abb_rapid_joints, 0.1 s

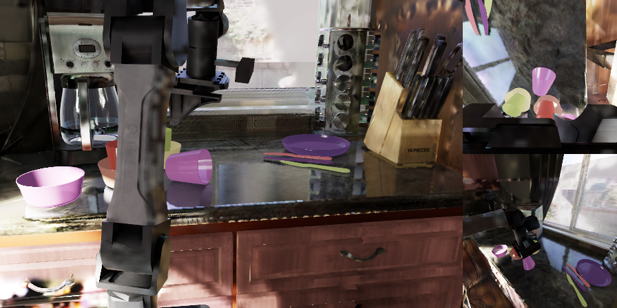R joints -19 105 112 -87 -7 86, 365 -59 151, 20 6 -98, -95 27 -18, 56. Camera -456 -73 298, 96 -11 -27, -12 -99 0
MoveAbsJ [-19.4,104.9,111.9,-86.8,-7.1,86.3], vmax, fine, tool0;
g_MoveTo 55.7;

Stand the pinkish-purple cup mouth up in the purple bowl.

MoveAbsJ [-22.9,111.9,112.7,-87.7,-11.4,91.4], vmax, fine, tool0;
g_MoveTo 74.0;
